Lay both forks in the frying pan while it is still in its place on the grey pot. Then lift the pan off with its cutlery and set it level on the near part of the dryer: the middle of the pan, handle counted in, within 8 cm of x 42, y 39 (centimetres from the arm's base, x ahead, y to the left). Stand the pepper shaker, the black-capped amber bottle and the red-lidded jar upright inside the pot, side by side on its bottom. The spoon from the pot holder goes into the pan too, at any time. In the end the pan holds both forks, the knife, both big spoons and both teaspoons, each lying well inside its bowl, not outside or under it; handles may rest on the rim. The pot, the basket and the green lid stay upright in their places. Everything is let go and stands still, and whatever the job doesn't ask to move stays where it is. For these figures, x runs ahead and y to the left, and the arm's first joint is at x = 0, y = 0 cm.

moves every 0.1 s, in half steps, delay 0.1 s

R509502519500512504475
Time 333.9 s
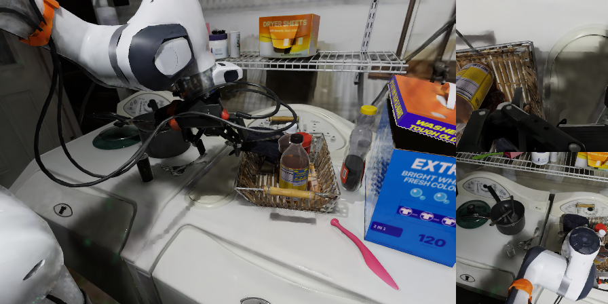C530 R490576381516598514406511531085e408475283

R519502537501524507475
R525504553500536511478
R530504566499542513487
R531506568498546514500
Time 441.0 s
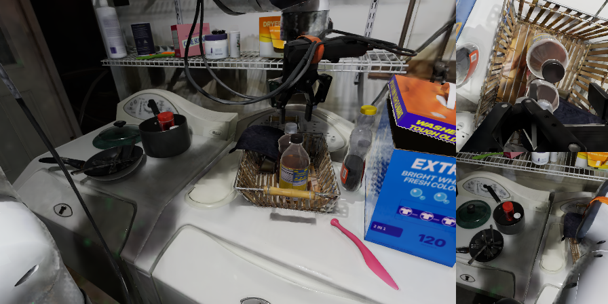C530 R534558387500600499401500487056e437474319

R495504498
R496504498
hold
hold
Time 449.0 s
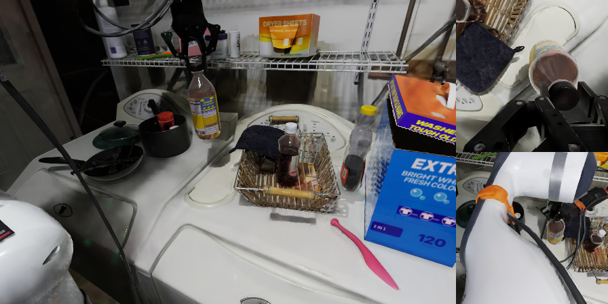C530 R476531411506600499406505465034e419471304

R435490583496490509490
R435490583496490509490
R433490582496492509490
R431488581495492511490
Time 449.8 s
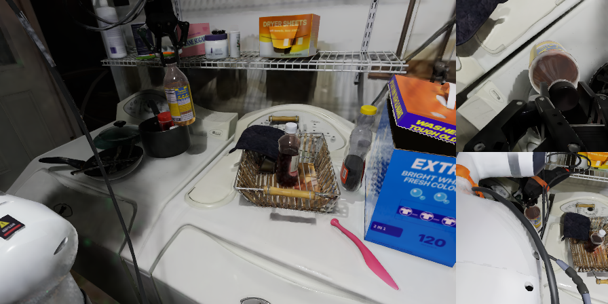C530 R456529431506600500410505456034e421472316

R430494578494492508490
R431496577494492508490
R433502577492492508490
R435506576492492508490
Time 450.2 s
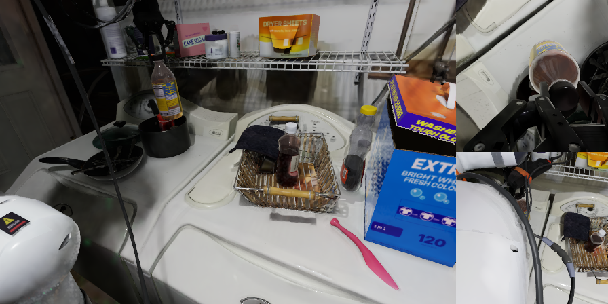C530 R445528442505600500413504452034e422473324

R437516577491492505490
R440524576491494505490
R443534573492494503490
R447542570492494503490
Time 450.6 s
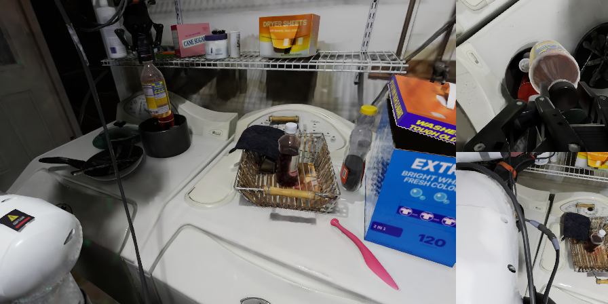C530 R434530451504600500415503448034e423476333

R456556564492494503490
R463568558494494504490
R480582546497496503490
R493592534
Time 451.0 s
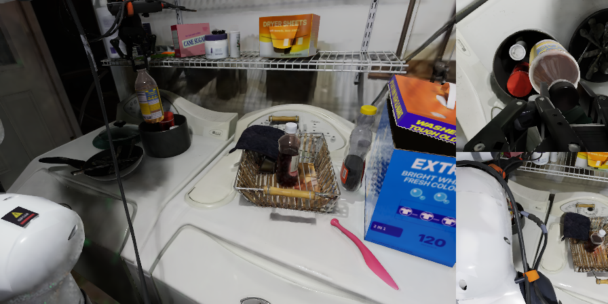C530 R425538458503600497416501445034e423479340

R504600521
R507604510
R507602503
R509592500
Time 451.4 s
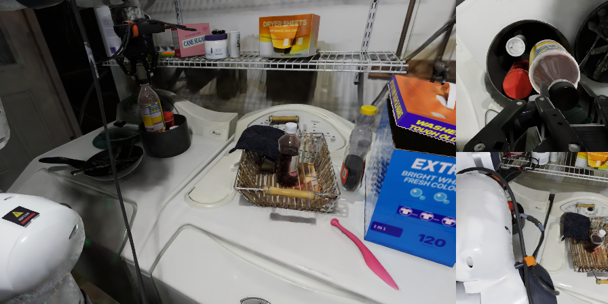C530 R424551462503600497417501445034e423480343

R512578499
R512564499
R513552499
R515544500
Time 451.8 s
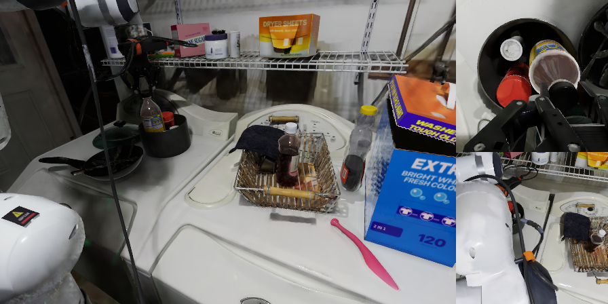C530 R423562462503600497417501444034e423481344

R514536502
R514532502
R514532502
R514528502
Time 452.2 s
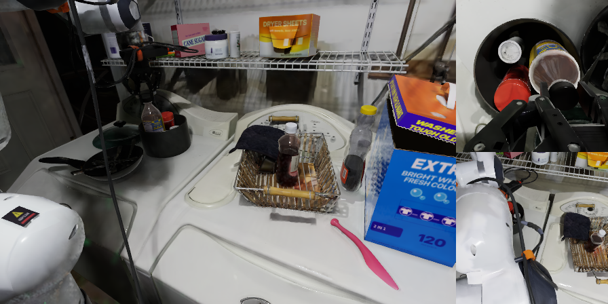C530 R423566462503600497417501444034e423481344

R514530502
R515530505
R515528505
R515524505
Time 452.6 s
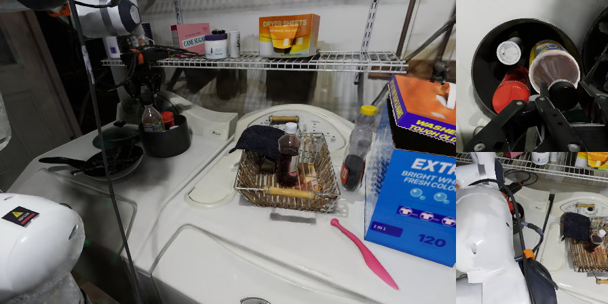C530 R423568461503600497417501444034e423481344

R514518504
R514514504
R514512504
R512512503
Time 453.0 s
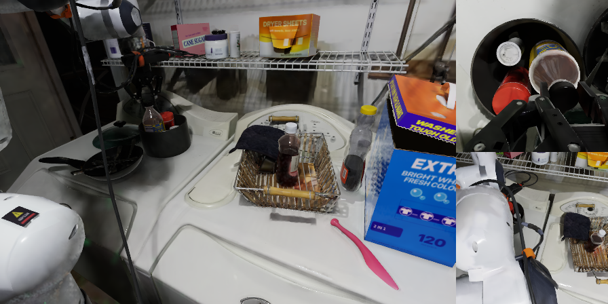C530 R424569462503600497417501444034e423481345

R507510503
R504506502499500502526
R499500502499498502526
R497496501499498502526
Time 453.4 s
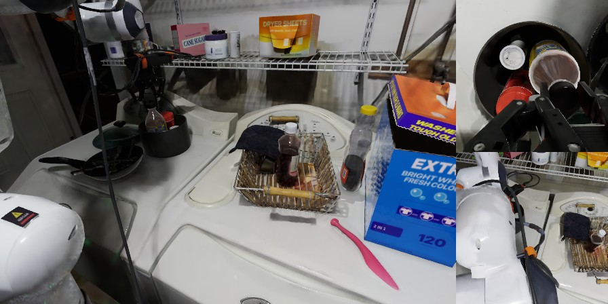C530 R426571462503600497416501445037e424482345

R496498498499498502518
R497502497497498501510
R495504496
R495504496
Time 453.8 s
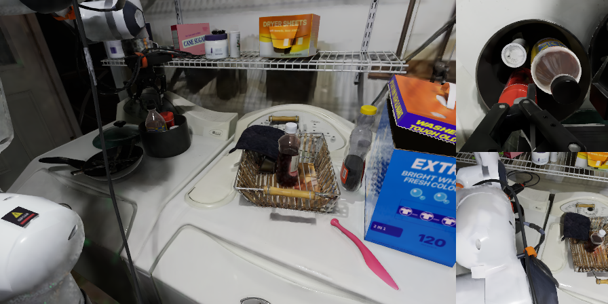C530 R426570462503600498416501445060e424482345

R495504496
R495504496
R495504496
R495502496
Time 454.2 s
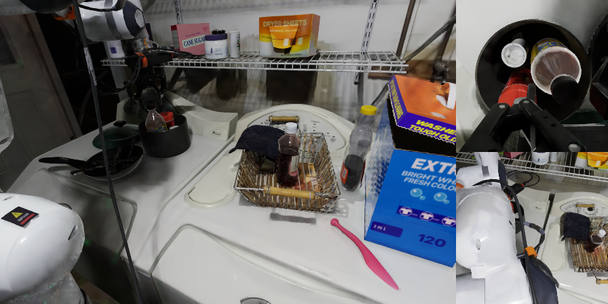C530 R426570462503600497417501445060e424482345

R496502498
hold
hold
hold
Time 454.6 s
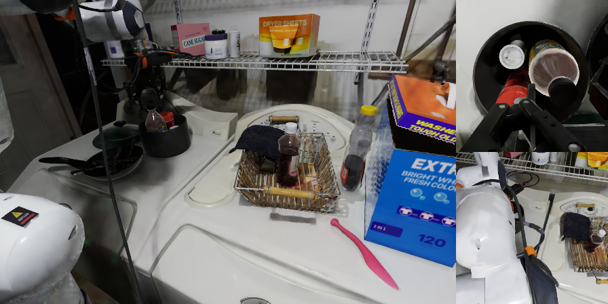C530 R425571462503600496417500445060e424482346

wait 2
R499472502
R500448500
R499426487500500500526
R500412471502500501526
R498418446503500499523
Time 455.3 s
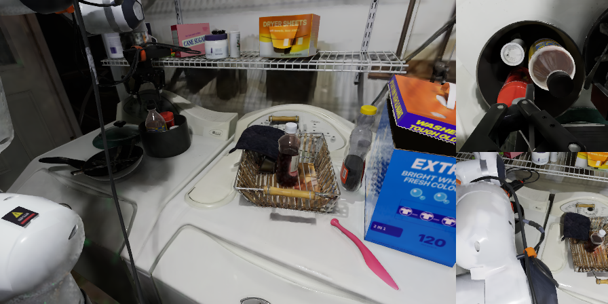C530 R425564462502600496417499445066e424481345

R500426426503500499514
R501448428501500498506
R504472436
R507488446
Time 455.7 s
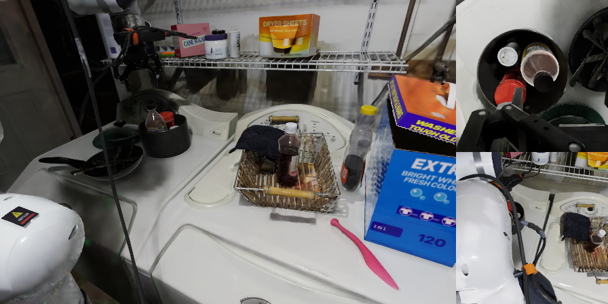C530 R424553456502600496417499444085e422478339

R510498454
R510500458
R510498458
R509498465
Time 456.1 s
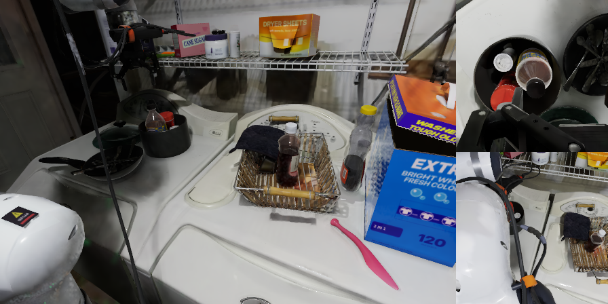C530 R423552452502600496417499444085e422477335

R509498469
R511500474
R511502476
R510502483
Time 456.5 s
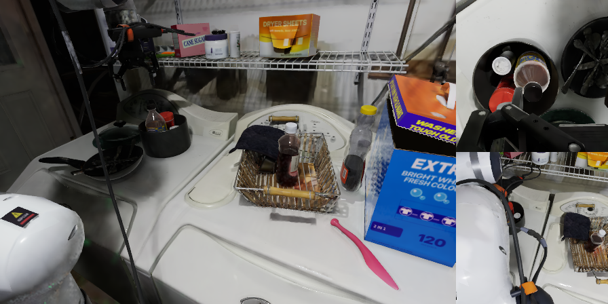C530 R424551450502600495417499444085e421476333

R505502489
hold
R500504504
R499504508
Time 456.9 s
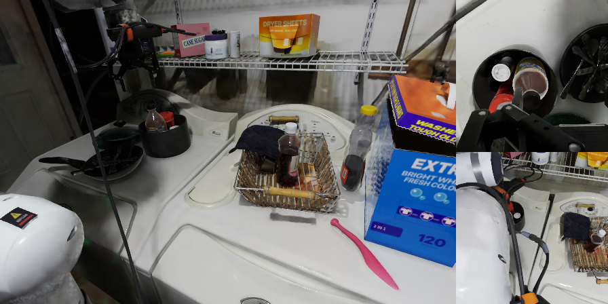C530 R425551447503600495417500445085e421475330

R500502509
R499500506
R499500506
R500500504
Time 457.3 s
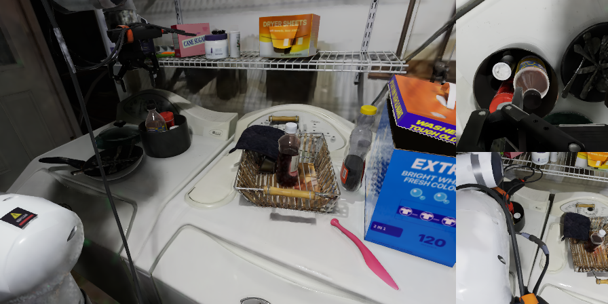C530 R425552448503600496417500445085e421475330

R500500504
R500500504
R500500504
R500500504
R500500504
R500500504
R500500504
R498500504
R498500504
R498500504
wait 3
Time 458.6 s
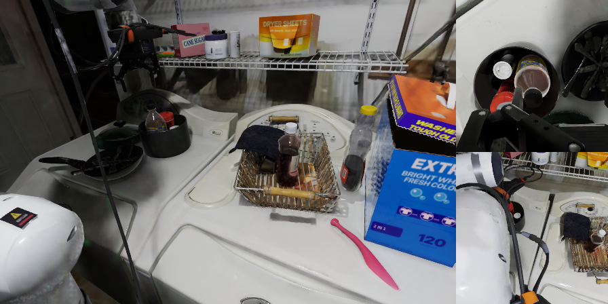C530 R425552448503600496417500445085e421475330

done
